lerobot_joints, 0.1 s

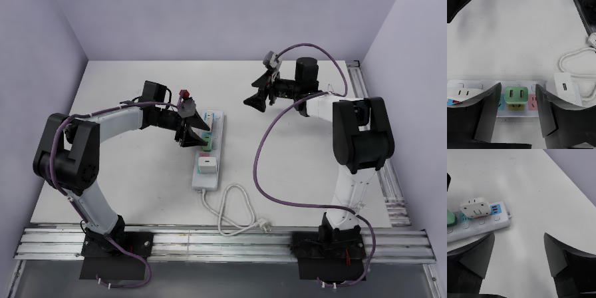R joints 9 114 69 23 -58 -18, 465 -94 134, 35 92 -19, 93 -36 0, 78. L joints -16 103 61 -15 69 52, 313 55 112, -8 -96 -28, -100 7 4, 55. Camera -148 -24 836, 49 2 -87, 1 -100 -2
{"right_j1.pos": 9.2, "right_j2.pos": 114.2, "right_j3.pos": 69.2, "right_j4.pos": 23.4, "right_j5.pos": -58.3, "right_j6.pos": -18.1, "right_grip.pos": 90, "left_j1.pos": -16.3, "left_j2.pos": 102.6, "left_j3.pos": 60.9, "left_j4.pos": -14.6, "left_j5.pos": 69.4, "left_j6.pos": 52.0, "left_grip.pos": 63}

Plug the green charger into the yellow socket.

{"right_j1.pos": 8.9, "right_j2.pos": 114.1, "right_j3.pos": 69.1, "right_j4.pos": 23.6, "right_j5.pos": -58.2, "right_j6.pos": -18.0, "right_grip.pos": 91, "left_j1.pos": -16.4, "left_j2.pos": 101.4, "left_j3.pos": 61.5, "left_j4.pos": -14.4, "left_j5.pos": 69.4, "left_j6.pos": 52.0, "left_grip.pos": 63}
